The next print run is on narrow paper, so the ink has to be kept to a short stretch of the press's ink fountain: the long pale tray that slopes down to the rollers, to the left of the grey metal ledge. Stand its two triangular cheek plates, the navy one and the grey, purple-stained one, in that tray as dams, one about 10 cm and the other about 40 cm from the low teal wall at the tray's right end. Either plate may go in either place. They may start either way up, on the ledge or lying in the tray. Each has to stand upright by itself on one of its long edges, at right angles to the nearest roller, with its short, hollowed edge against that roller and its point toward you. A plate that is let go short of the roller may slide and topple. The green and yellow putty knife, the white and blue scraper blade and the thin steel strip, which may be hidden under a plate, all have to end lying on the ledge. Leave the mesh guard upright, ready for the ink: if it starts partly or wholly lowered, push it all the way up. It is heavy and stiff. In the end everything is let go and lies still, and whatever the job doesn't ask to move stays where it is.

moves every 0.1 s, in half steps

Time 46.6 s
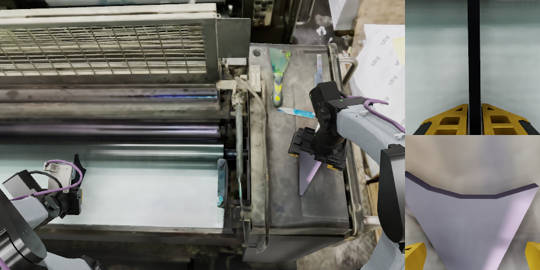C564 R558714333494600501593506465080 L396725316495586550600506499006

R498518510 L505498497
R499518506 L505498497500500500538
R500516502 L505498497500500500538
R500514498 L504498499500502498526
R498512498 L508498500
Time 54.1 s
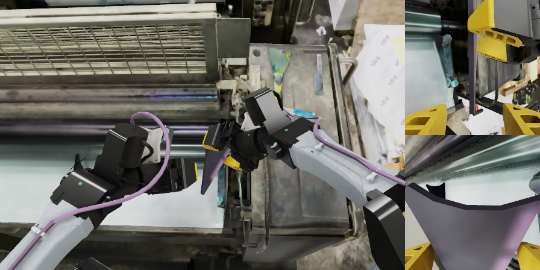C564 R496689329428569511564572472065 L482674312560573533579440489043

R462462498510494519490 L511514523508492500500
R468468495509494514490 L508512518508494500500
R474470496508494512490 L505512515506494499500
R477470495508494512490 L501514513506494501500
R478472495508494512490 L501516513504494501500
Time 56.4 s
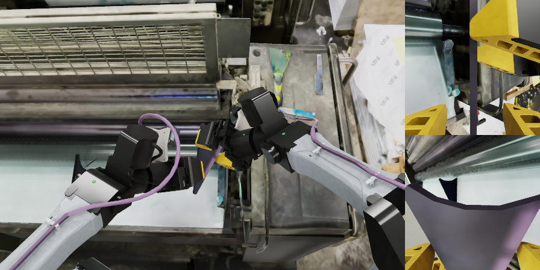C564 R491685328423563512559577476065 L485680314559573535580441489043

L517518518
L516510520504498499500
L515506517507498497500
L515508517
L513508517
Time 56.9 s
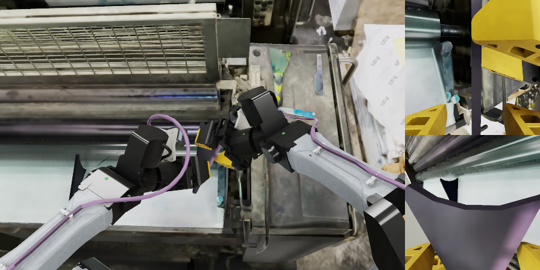C564 R491685328423563512559577476065 L488683316559573535580441489043

L509504514
L510504512
L510506512
L512510513
L506508511
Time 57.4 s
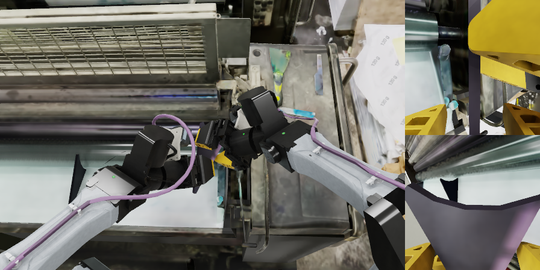C564 R491685328423562512559577476065 L489685317559573536580441489043

L504502509
L501498506
L501498506502498498460
L499498506502498500460
L499498504502498500478
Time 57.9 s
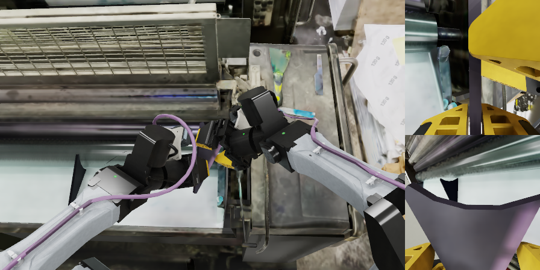C564 R491685328423562512559577476065 L490685318559572536579440489006

L499498504502498500494
L499500504502498500494
L499500504502498500494
hold
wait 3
R500502498498500500520
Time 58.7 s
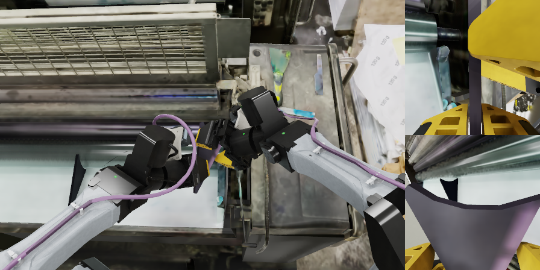C564 R491685328423563512559577477066 L490685318559572536579440490006

R500502498498500500520
R500502498498500500518
hold
L503498497
L503498497
R515490497 L493510494500502508494
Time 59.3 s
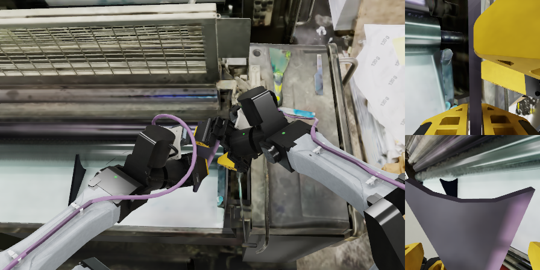C564 R491685328423563512559577476084 L489686319557572538580441490006

R530478494 L484520490500500518494
R551462492500500498500 L468540485501500533494
R569448494505500495500 L453558480502498547494
R558462498503500495500 L455554482499498543494
R552474495504498491500 L447560480498496549494
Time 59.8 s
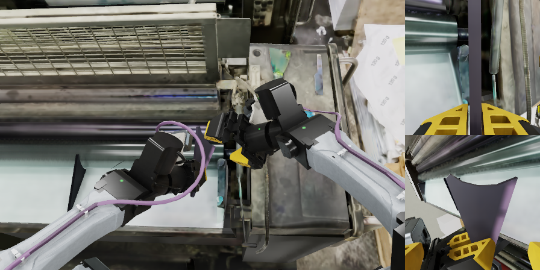C564 R499676327424563514560577477084 L486691317546579541588455489006

R547488492501496486500 L439562481499494553494
R541498492499498487500 L431570477502494560494
R529498498500498492500 L424574473500492566494
R519504498 L419574476502492568494
R514506501 L419570478504492568494
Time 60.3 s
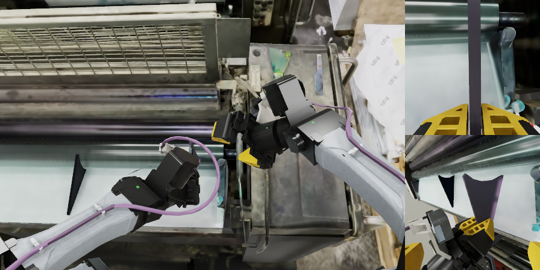C564 R503675326426567511564574478084 L478702314519588543598484490006

R511504504 L421570479503492562494
R511502506 L427570480502492556494
R509502506 L433552490513486544494
R505500503 L442532502523480534494
L476522507520484512494
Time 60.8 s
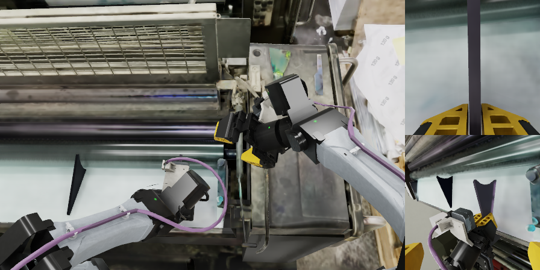C564 R504675326427567511564574478084 L469715310494588546599511493006

L504524509511492496494
L507534504502496492494
L502540498497498495494
L498540500494500501494
L497536503495502503494
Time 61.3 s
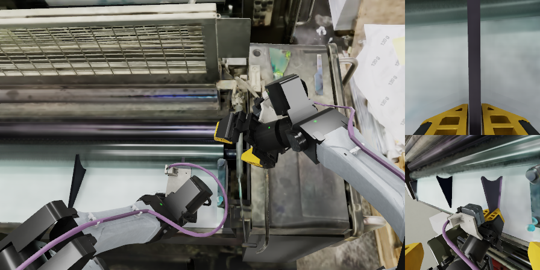C564 R504675326427567511564574478084 L471721310496588548599509494006

L495524503
L490518508
L486514509499502506494
L484512507496502507494
L485516505494502507494
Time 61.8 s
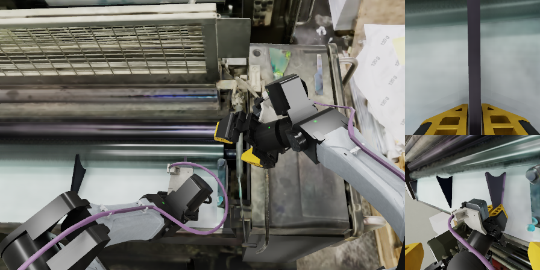C564 R504675326427567511564574478084 L471724312497587548599508493006

L487518505492502507494
L487518505490502506494
L489514506492500507494
L489512506492500507494
L489510502492500509494
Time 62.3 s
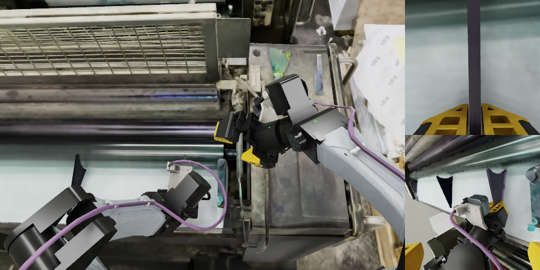C564 R504675326427567512564574478084 L471726314497588548599508492006

L488510499492500509494
L488510499492500509494
L488510499492500509494
L488510499492500509494
L488510499492500509494
L488510499492500509494
L488510499492500509494
L494504499497500503494
L499498496500500500494
L499498496
L497498495
L497498497
L497498497
L497498497500498502538
L497498497500498502538
L495498497500498502526
L493500496
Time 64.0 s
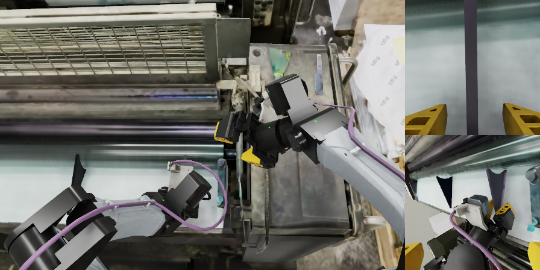C564 R504675326427567512564573478084 L471726314497588548599507492043

L493500496
L493500496
L493500496
L494476482
L494452470
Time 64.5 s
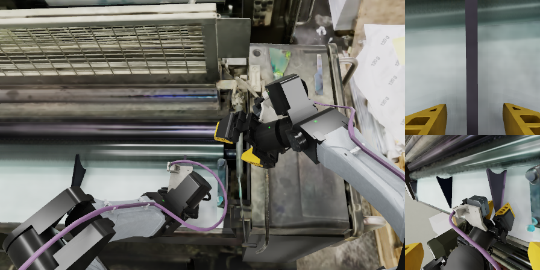C564 R504675326427567512564573478084 L471724313498587548599507492043

L496414452
L491396439
L486402440496496507500
L483414447494494509500
L477450466494494511500
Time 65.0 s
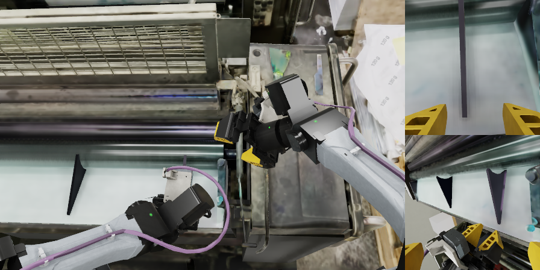C564 R504675326427567512564573478084 L474706303502586550599503490043

L476476480493494513500
L481492492496494511500
L492490498499496506500
L501488504
L505486507
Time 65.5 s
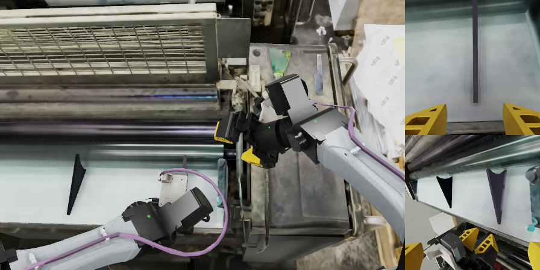C564 R504675326427567512564573478084 L471705301497588548599507493043

L505488507
L501494504
hold
hold
hold
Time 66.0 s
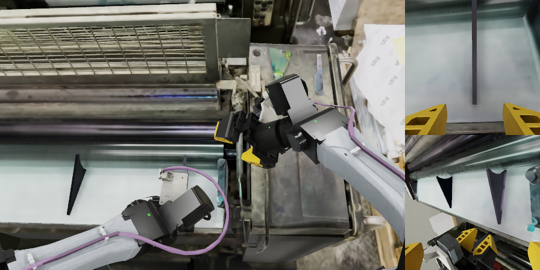C564 R504675326427567512564573478084 L471703302497587549599508493043

hold
hold
hold
hold
hold
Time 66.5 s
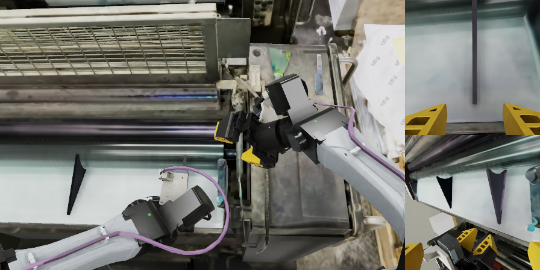C564 R504675326427567512564573478084 L471704302496587548599508493043

hold
hold
hold
hold
hold
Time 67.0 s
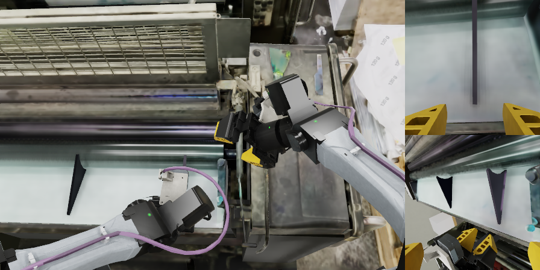C564 R504675326427567512564573478084 L471704302496587548599508493043

done
